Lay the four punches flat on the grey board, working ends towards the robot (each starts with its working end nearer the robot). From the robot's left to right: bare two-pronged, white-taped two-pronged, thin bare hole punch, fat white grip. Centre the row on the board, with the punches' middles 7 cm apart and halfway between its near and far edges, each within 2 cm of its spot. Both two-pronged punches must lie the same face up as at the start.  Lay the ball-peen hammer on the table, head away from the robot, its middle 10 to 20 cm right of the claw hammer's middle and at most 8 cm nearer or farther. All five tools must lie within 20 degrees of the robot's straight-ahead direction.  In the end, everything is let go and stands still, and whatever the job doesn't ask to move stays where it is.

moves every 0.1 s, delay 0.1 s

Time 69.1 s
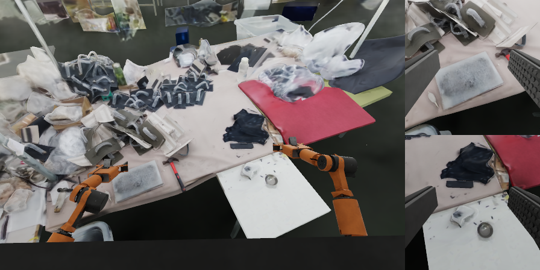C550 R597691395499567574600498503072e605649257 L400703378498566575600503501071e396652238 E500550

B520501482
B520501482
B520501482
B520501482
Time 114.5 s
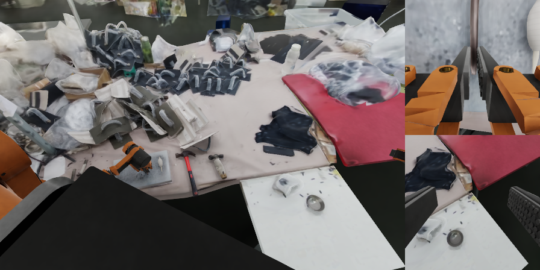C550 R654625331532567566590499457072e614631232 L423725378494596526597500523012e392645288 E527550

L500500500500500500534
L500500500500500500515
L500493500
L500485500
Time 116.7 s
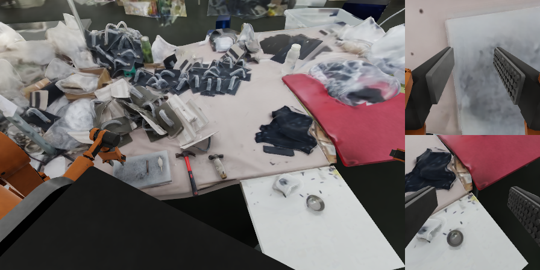C550 R654625331532567566590499457072e614631232 L375723388488597519599510513044e386642294 E527550

L437501503500502499500e493495509
L442500501502501498500e494495507
L449500499502501497500e494495507
L455500498503501497500e494495508
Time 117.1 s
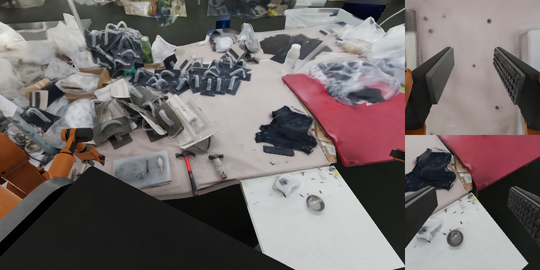C550 R654625331532567566590499457072e614631232 L350723387491597521599507509044e383640297 E527550

L460499498504501496500e495496507
L466500497504501496500e496496506
L473499498504500497500e497497505
L480500498504500498500e498498503
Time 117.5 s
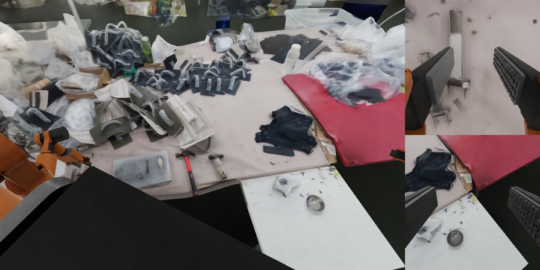C550 R654625331532567566590499457072e614631232 L335723386497596526600502507044e381638300 E527550

L486500499503500499500e499499502
L492500499e500499502
L497500500e500500501
hold
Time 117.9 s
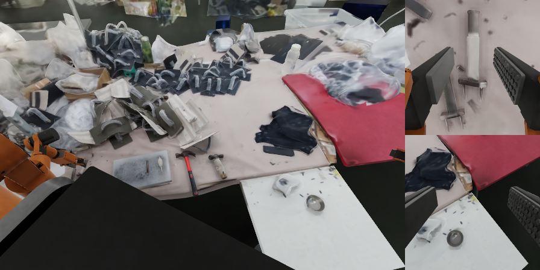C550 R654625331532567566590499457072e614631232 L331723385497596529600500507044e381637301 E527550

hold
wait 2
L501507501500500499496
L501512501501501499500
L500511501
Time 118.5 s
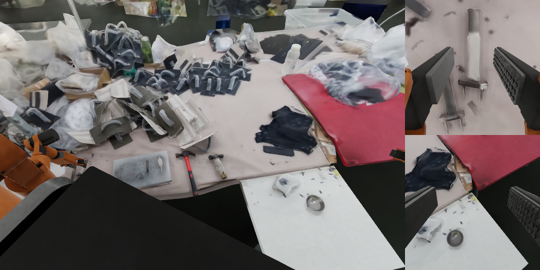C550 R654625331532567566590499457072e614631232 L331726386498596529600500507042e381637301 E527550

L500509500500501500500
L500507501
L500506501
L500506501
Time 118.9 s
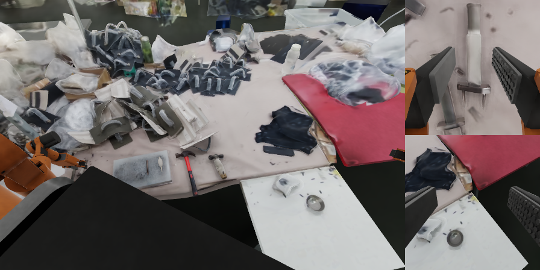C550 R654625331532567566590499457072e614631232 L331729386499596529600500506041e380637302 E527550

L500506500500501500500
L500505501
L500504501
hold
